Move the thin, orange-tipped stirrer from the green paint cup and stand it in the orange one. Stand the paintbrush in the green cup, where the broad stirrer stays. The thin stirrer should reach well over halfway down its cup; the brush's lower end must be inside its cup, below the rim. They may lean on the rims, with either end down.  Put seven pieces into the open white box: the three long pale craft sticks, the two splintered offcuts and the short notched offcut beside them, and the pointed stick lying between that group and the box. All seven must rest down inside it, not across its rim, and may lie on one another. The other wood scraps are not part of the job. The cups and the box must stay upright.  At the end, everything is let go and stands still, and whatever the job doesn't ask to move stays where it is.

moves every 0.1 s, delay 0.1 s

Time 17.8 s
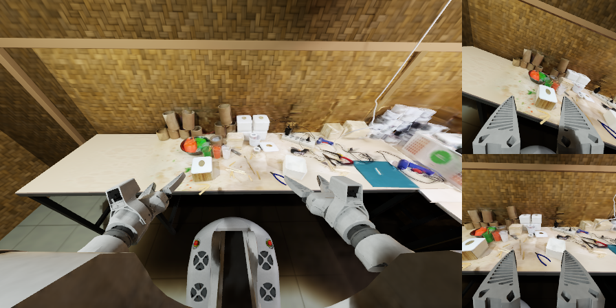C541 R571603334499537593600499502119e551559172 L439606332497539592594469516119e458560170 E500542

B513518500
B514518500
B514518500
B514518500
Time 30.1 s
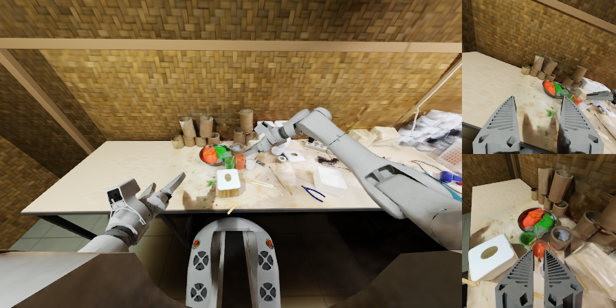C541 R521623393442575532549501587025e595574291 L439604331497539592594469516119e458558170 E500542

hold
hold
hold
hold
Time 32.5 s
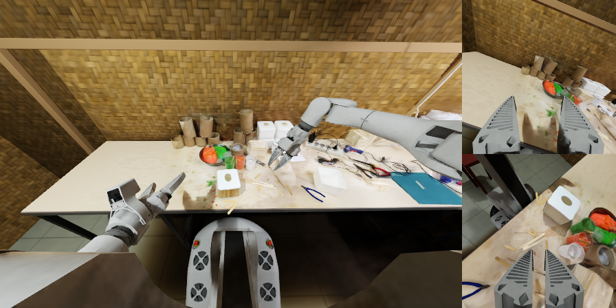C541 R557629368466594494430479569030e614548295 L439604331497539592594469516119e458558170 E500542

R533532478507468490488e501496500
R531533478506469490494e504494499
R532527483507469490500
R529525484507472491500
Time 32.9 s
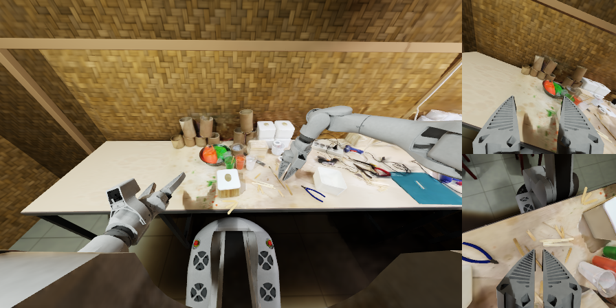C541 R571642361485599493405487529017e614548295 L439604331497539592594469516119e458558170 E500542

R525525481505475492500
R520521483503480494500
R515517485502484495500
R509512490502490497500e506497493
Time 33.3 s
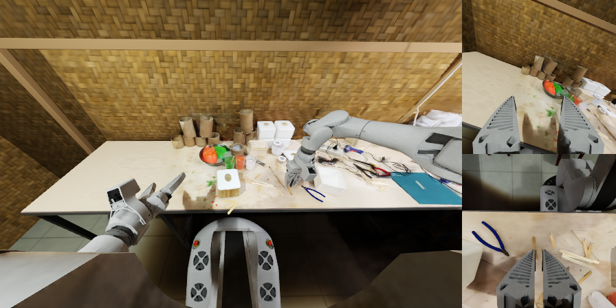C541 R582652355499600498400499493017e616550291 L439604331497539592594469516119e458558170 E500542

R505508492501494499500e506495495
R504500500
R502499501
hold
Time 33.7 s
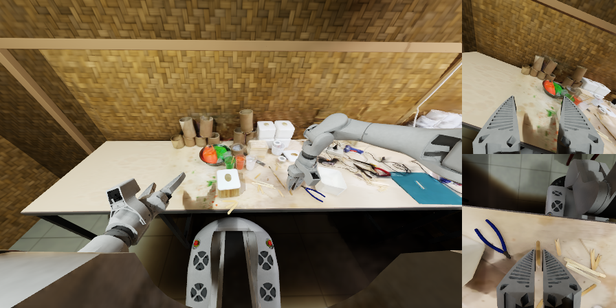C541 R583654353500600499401500488017e617549290 L439604331497539592594469516119e458558170 E500542

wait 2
R501502499500499500505
R502503499500499500505
R502504498
R501504498
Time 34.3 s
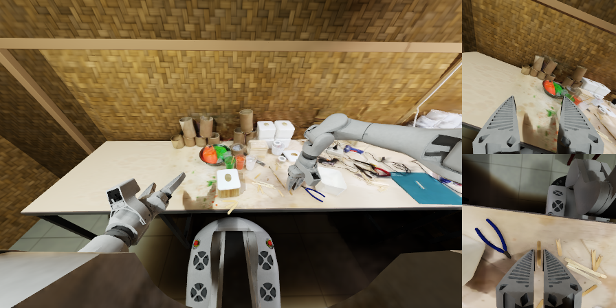C541 R584655353500600500401500487021e617549290 L439604331497539592594469516119e458558170 E500542

R500504499500500500495
R500504500500500500495
R499503500e500496503
R499501501e500495503
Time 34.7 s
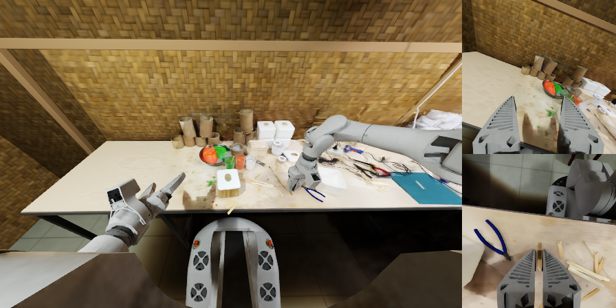C541 R585656352500600499401500486016e617549289 L439604331497539592594469516119e458558170 E500542

R499497506
R499499504
R499500502
hold
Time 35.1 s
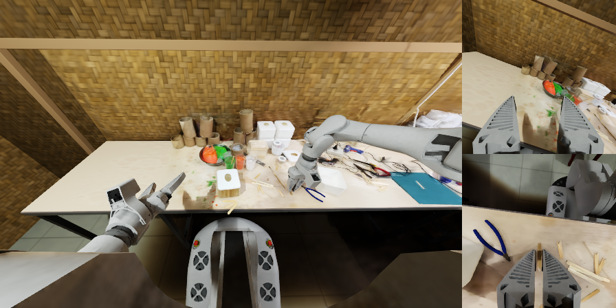C542 R584656352500600499401500486016e618548290 L439604331498539592594469516119e458558170 E500542

R499502501
R499504500
R500504500
R500503499
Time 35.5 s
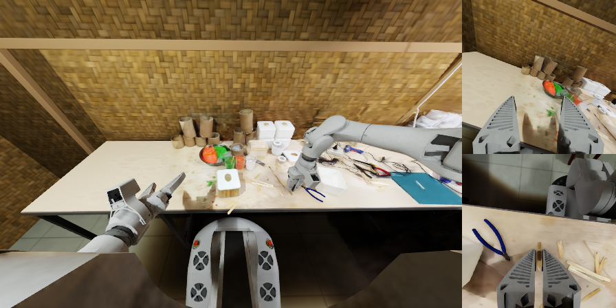C542 R584657353500600500401500486016e617549290 L439604331498539592594469516119e458558170 E500542

R499502499
R499502499
R499502500
R499502500e500494503
R500502500e500494503
R500500500 B500500500
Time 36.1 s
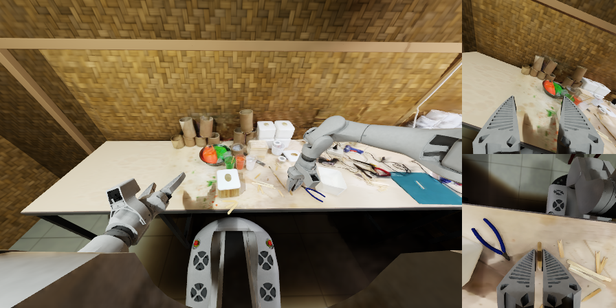C541 R584657353500600500401500487016e617549290 L439604331498539592594469516119e458558170 E500542

R500500500
R500497498
R501498497
R501498498
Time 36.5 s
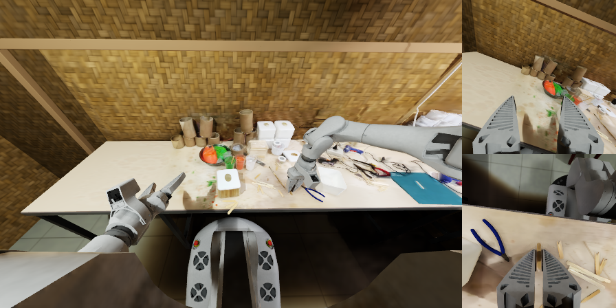C541 R584657353500600500401500486016e618547290 L439604331498539592594469516119e458558170 E500542

R500500498
R500501498498501501500
R500501498
R498501498
